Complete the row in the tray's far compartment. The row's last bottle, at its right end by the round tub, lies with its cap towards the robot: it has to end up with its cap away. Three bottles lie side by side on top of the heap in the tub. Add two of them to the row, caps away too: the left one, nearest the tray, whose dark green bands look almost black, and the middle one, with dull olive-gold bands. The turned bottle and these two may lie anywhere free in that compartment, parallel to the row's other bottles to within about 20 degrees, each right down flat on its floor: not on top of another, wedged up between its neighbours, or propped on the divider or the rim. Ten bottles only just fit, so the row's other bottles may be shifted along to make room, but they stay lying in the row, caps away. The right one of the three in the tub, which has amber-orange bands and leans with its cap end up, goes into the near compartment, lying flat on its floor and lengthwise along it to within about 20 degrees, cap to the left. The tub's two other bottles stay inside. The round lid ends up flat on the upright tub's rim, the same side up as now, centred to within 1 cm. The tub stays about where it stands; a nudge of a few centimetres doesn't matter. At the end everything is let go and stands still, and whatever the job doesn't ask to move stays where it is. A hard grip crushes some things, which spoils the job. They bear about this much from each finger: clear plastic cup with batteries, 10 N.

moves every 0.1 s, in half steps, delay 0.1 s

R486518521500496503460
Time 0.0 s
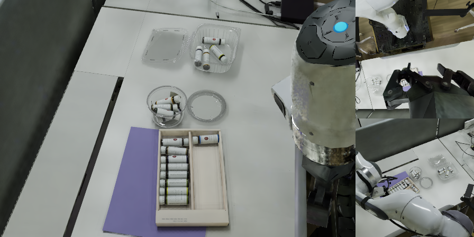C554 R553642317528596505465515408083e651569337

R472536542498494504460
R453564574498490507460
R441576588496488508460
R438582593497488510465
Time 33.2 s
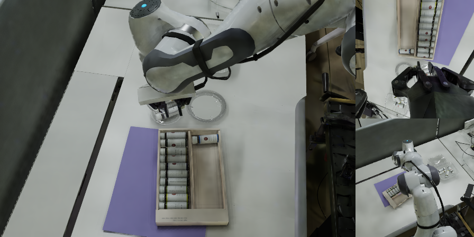C554 R494723416520598494403518485028e575601369

R487496543508402491500
R489500539512402493500
R490506540512402493500
R494508545511402494500
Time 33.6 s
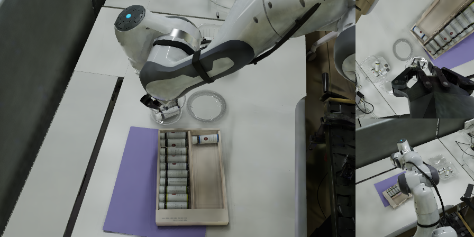C554 R491723425522596518448527419028e574603370

R492508542511402494500
R491508537511412494500
R493508533509422495500
R495506524506444495500
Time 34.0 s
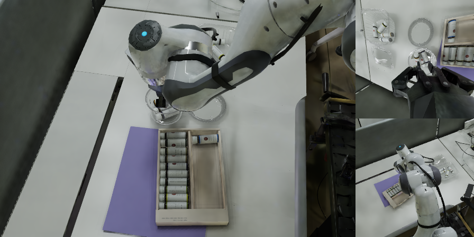C554 R488724433508593535510534407028e576600372

R499502518503462498500
R498500507502482499500
hold
hold
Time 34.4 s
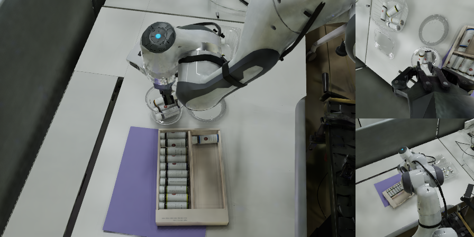C554 R488724435503593537525535410028e578600373

hold
hold
hold
R500520507503506500500
R498538514501510502500
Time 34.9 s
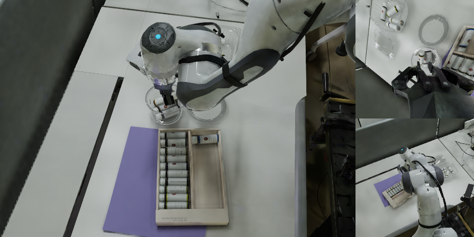C554 R489725435503593537524535409028e577601374

R497554520501506502500
R495552524
R499540521
R498532517
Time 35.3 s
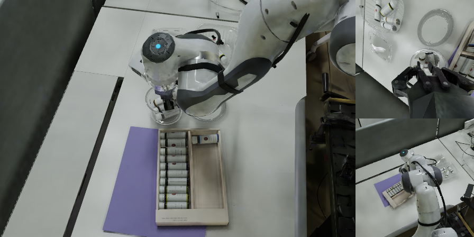C554 R489734439504593537521536409028e574606375

R497524512
R497520510
R498512507
R497506502
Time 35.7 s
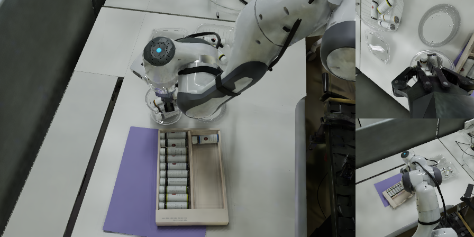C554 R489739441504593537521536409028e573609377

R497500502500500500471
R497500502500500500471
R498502501500500500475
R498502501500500500477
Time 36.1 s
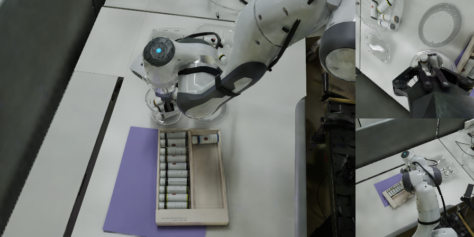C554 R489739441504593537521536409023e572610377

R498502501500500500477
R498502501500500500477
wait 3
R500482500
R500462500
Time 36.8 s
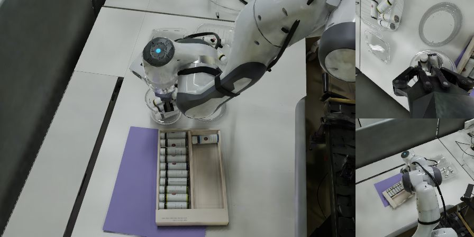C554 R488739441504593537521536409023e573609377

R500426497
R504406492
R511416479498512504490
R517436467497526510490
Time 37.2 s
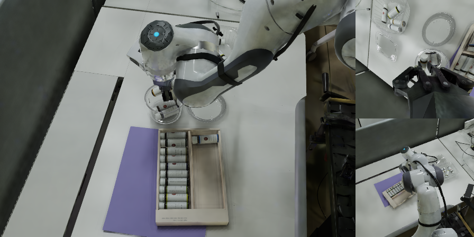C554 R488725441504593538519536409023e577602375

R534476436493556520490
R545496415490580530490
R553508401490590536490
R553506404491592537490
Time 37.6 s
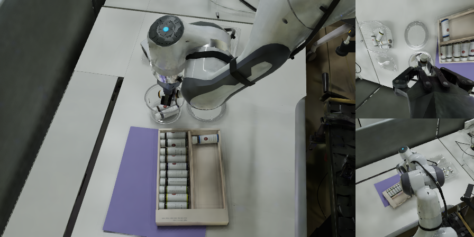C554 R494720427503595530470530409023e582593368

R552510410496582534490
R547518413500572530490
R545530417508564524490
R529520450508538514490
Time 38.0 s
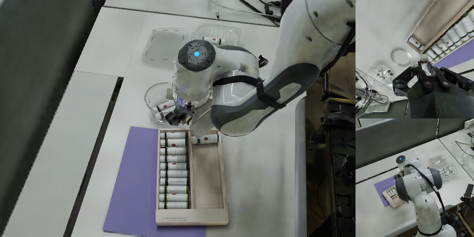C554 R505725407498596528416513448023e586586357

R528520451511536511490
R519510473507528510490
R531526446510534513490
R519518465506528511490
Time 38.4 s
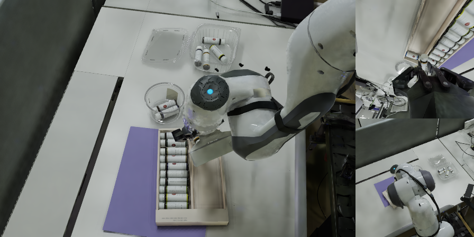C554 R509729399498594534406510467023e586585349

R531528448511536511490
R529524450509542515490
R532526443511538514490
R515512471506520508490
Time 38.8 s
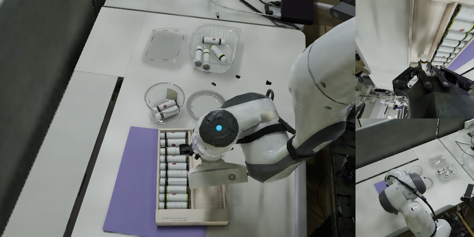C554 R515734388500592540400502494023e584587339

hold
R500494510
hold
R502498496
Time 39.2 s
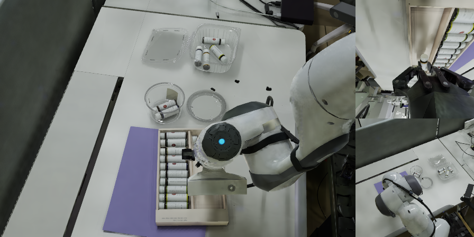C554 R516735387500591542400501499023e583588335

hold
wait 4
R502512499
R502524496500502500490
R500536497
